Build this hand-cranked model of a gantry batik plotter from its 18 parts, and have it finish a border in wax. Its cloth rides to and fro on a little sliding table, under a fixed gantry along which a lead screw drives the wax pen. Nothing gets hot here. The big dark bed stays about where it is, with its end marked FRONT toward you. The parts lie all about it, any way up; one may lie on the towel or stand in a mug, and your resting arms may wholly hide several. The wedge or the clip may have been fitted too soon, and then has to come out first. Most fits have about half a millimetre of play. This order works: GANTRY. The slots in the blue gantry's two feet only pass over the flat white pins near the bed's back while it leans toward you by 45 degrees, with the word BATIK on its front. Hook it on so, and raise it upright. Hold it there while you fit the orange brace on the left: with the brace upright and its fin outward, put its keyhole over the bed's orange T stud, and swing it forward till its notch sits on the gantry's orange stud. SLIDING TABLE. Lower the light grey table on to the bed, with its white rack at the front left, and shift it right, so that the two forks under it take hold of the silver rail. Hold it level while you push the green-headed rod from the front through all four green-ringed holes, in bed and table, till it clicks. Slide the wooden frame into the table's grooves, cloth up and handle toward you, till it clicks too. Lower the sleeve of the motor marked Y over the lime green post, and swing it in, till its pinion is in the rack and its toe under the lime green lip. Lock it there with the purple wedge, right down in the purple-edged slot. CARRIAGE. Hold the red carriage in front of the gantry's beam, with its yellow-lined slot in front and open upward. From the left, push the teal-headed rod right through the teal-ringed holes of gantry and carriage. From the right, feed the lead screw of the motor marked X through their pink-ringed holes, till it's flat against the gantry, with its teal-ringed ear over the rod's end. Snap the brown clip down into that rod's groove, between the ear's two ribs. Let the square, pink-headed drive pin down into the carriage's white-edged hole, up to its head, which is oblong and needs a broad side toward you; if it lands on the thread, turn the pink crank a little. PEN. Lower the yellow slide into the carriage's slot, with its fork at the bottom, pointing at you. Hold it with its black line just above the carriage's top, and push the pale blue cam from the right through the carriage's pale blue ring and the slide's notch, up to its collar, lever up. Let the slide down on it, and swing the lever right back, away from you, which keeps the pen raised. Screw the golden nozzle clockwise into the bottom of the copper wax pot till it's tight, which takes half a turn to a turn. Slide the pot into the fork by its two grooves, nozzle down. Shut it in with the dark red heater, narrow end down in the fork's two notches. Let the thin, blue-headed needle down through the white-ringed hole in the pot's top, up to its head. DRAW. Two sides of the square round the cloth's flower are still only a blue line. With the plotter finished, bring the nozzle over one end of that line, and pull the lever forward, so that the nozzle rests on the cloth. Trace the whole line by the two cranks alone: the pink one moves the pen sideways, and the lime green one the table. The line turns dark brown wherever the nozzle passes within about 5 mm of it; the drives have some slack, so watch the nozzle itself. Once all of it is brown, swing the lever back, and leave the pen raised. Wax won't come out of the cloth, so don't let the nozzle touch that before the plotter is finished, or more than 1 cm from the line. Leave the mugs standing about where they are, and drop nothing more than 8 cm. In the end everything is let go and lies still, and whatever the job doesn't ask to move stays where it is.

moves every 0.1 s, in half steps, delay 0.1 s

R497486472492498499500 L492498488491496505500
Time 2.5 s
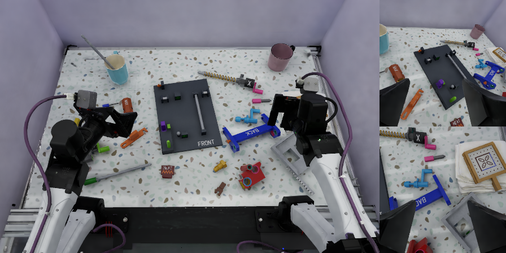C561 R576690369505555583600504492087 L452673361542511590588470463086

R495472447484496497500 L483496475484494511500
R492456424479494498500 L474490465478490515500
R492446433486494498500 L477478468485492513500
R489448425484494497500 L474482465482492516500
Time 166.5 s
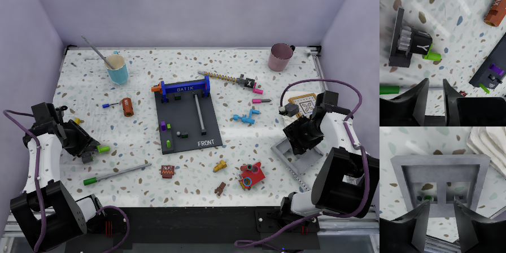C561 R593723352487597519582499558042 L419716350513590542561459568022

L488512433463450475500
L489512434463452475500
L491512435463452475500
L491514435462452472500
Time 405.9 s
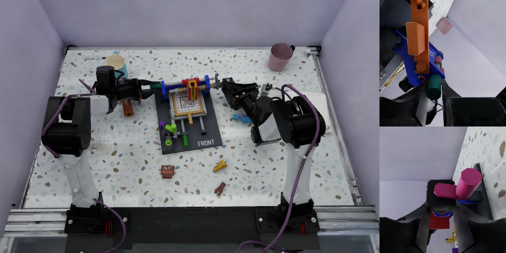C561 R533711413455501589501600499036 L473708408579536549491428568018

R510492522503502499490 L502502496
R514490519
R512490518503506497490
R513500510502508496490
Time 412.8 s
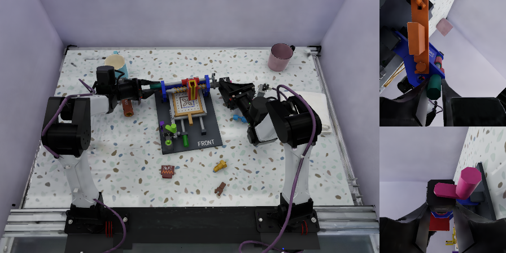C561 R531711413456500590501600500036 L472708408579537549491428569017

R486500492500494500490 L502502496
R486500492500494500490 L502502496
R497504492496496500490
R509510495491500500490 L502502496
R508514497491500500490 L502502496
R506518501490500502490
R503516503493498501490
R498514506493494501490
R499502508496494498490
R500488511501496498490
R501500503497498497490
R498510495493500495490
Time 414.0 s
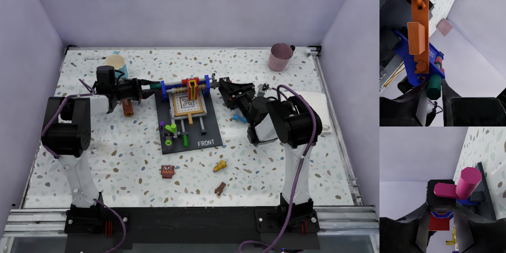C561 R531711413456501590501600500036 L472708408579537549491428569017

R499508493493500495490
R497508492496500494490
R496500489498500499490
R502494490501502503490
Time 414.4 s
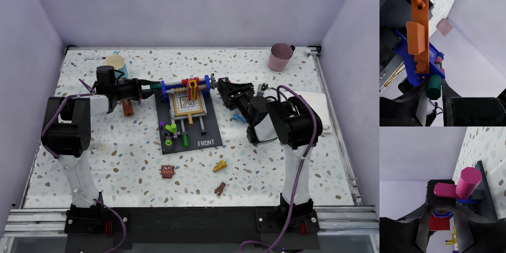C561 R530711413456502590502600499036 L473708408579537549491428568017

R500506491498500504490
R500514496497500503490
R503508503500498504490
R509500510502496505490
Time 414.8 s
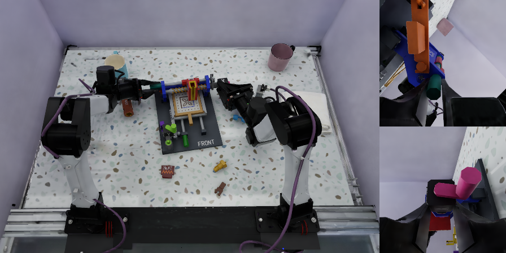C561 R529711412457502590501600498036 L473708408579537549491427568017

R510508513499496502490
R510514513498498499490
R510514513
R505508504
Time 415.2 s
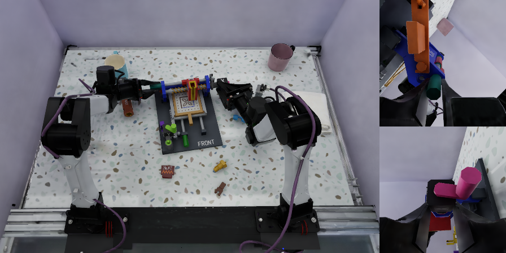C561 R528711412456502590501600498036 L473708408579537549491427568018

R502502501500500496490
R504502502501500498490
R504500502
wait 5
R500510496500500500490
R497518492499502502490
R497518492
R492514492501502503490
R487512494
R482510496504500502490
R478508499
R475504502
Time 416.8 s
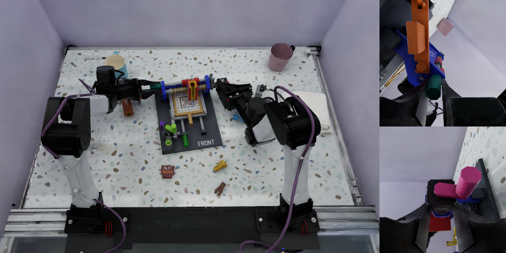C561 R528711413458501591501600499036 L473708408579537549491427568018

R473504501
R476502496
R479500493504494502490
R477500492504494502490
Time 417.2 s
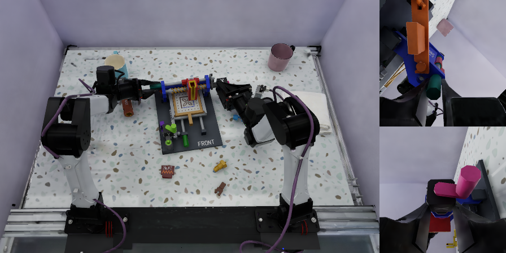C561 R528711413459501591501600499036 L472708408578537550491427568018

R477500492504494502490
R479500493502494501490
R479500493502494501490
R479500493504494502490
R479500493502494501490
R481500494
R481500494
R481500494
R481500494
R481500494
R481500494
R481500494
R492506492499498502490
R505510493496502500490
R511508496495502502490
R515506496495504502490
R504514491494502504490
R496522485494500504490
R497518497494498504490
R501514507497496503490
